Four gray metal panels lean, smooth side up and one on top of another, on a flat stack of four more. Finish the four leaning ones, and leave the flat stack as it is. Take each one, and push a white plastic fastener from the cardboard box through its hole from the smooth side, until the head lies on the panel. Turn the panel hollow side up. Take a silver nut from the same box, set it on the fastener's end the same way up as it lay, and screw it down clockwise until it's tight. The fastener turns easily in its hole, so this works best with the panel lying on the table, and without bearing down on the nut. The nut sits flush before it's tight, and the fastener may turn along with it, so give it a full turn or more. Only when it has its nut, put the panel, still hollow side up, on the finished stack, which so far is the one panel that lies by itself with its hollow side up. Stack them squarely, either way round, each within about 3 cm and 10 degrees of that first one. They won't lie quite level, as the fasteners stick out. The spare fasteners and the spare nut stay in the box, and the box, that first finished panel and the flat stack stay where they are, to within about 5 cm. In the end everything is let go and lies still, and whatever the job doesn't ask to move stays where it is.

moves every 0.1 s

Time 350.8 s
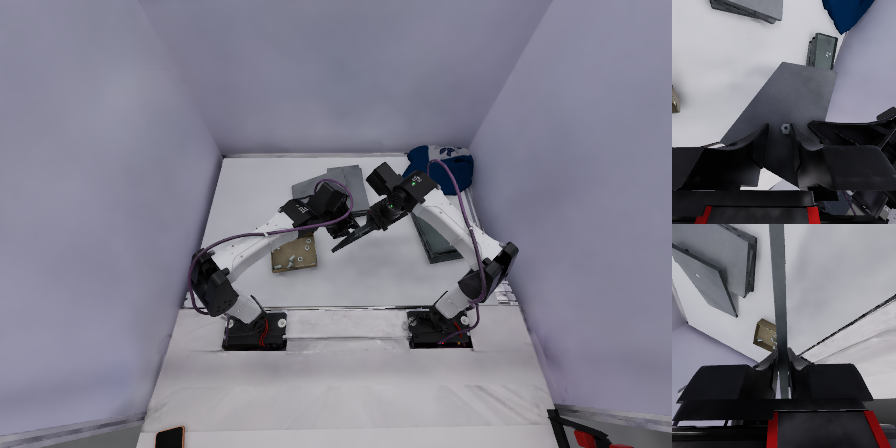C559 R529683359492595529552529420013 L514687358549576543575438523037

L494483513502501497500
L488479517502501497500
L480473523502501497500
R504502496 L475468527502501498500
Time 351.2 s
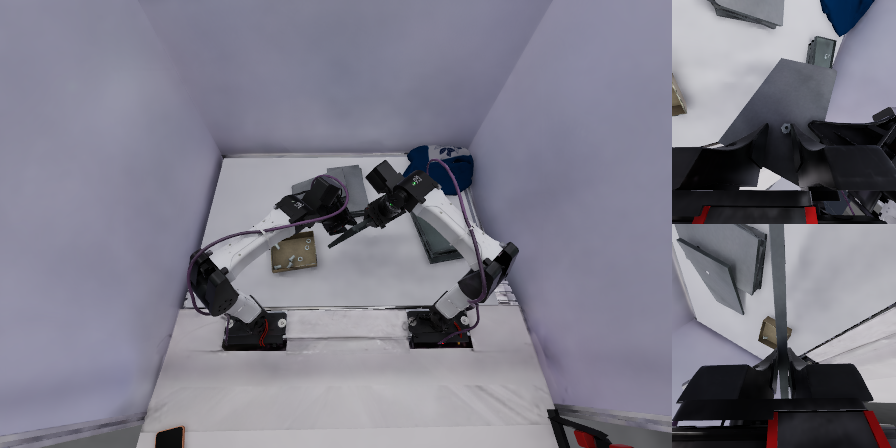C559 R527681362488594533551534421013 L511685361550576541575438524038

R507511485502498497490 L470484519498496501500
R509520475505495497490 L467502513494490504500
R511521474505495497490 L474510509494489504500
R509520471508493498490 L471517507492486505500
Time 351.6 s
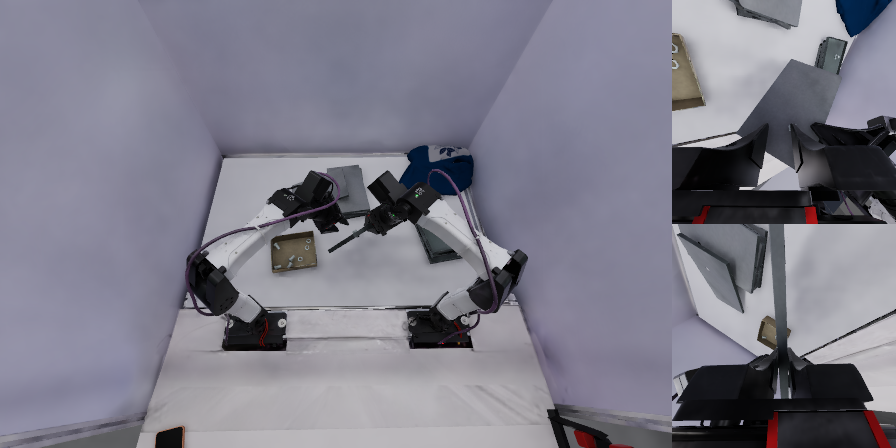C559 R527684358485591538552540424013 L505687360545582536577444530038

R505519476511493500490 L468519508491482505500
R505521481510494498490 L471513511494482504500
R505523479510493498490 L468514510494480504500
R504522481513493499490 L466514510494479505500
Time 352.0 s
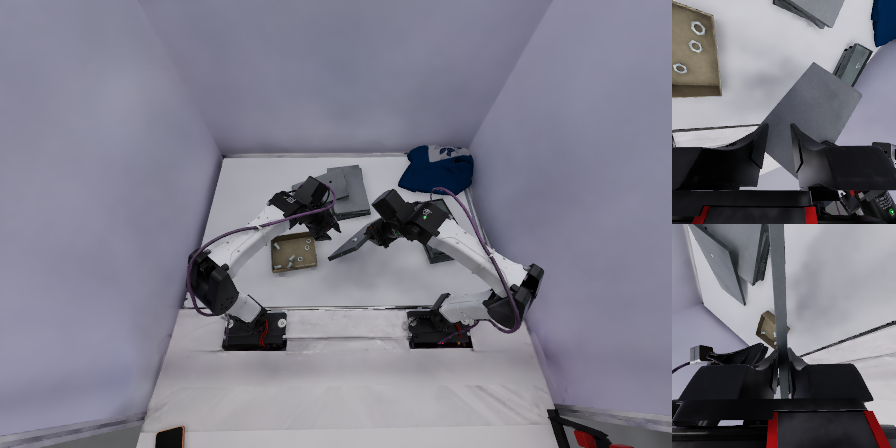C559 R527687352478586547554550433013 L498695357537589529577454545038

R505522484511494498490 L470510512496481504500
R506517488510482488490 L467514512495479506500
R505510498511472479490 L466517511494479507500
R505511501510473477490 L469514512495481506500
